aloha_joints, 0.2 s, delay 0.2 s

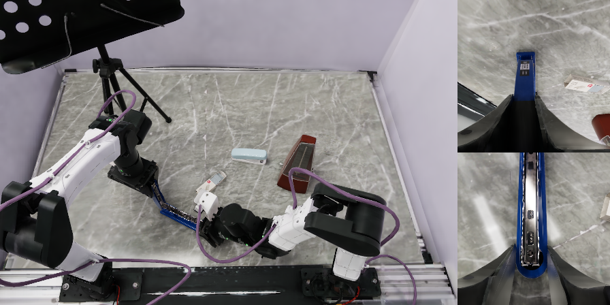R joints 69 100 28 44 5 3, 156 56 19, 40 79 -47, 89 -46 0, 36. L joints -19 87 66 -69 0 -82, 225 191 110, 1 0 -100, 89 -45 1, 25. Camera -183 8 952, 53 -3 -85, -2 -100 2
[-0.336, 1.511, 1.148, -1.208, -0.008, -1.436, 0.28, 1.200, 1.754, 0.485, 0.776, 0.081, 0.055, 0.41]

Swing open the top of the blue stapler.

[-0.336, 1.511, 1.147, -1.207, -0.001, -1.437, 0.24, 1.204, 1.733, 0.475, 0.766, 0.092, 0.060, 0.61]
